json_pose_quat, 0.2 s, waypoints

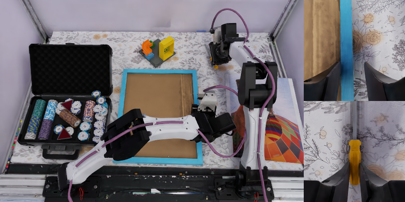R 565 -265 21, 54 14 -83, 23 -97 -1, 17. L 271 -171 32, 82 -4 -57, -4 -100 0, 39. Camera -186 -5 929, 51 3 -86, 2 -100 -2
{"right": {"position": [0.565, -0.265, 0.021], "rotation": [0.038, -0.950, -0.108, -0.289], "gripper": 0.017}, "left": {"position": [0.271, -0.171, 0.032], "rotation": [0.011, 0.887, -0.017, 0.462], "gripper": 0.039}}

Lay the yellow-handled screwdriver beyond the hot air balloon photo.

{"right": {"position": [0.567, -0.265, 0.015], "rotation": [0.037, -0.949, -0.107, -0.295], "gripper": 0.045}, "left": {"position": [0.272, -0.158, 0.066], "rotation": [0.001, 0.886, -0.014, 0.464]}}
